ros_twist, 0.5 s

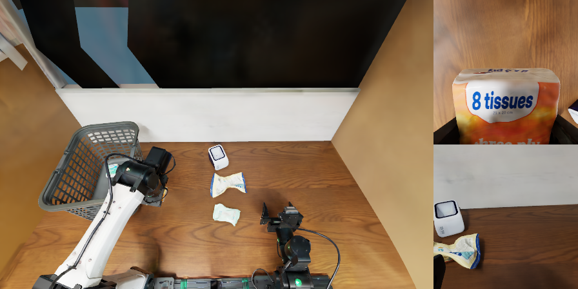R 243 -251 193, 100 -1 -6, -1 -100 -1, 98. L 264 206 275, 32 17 -93, 94 -18 29, 52. Camera -40 -1 871, 67 -2 -74, -2 -100 1

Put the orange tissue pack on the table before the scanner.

right_twist: {linear: {x: 0.000, y: 0.000, z: 0.000}, angular: {x: 0.00, y: 0.00, z: 0.00}}
right_gripper: {position: 0.098}
left_twist: {linear: {x: -0.021, y: -0.074, z: -0.120}, angular: {x: -0.03, y: 0.24, z: -0.14}}
left_gripper: {position: 0.046}
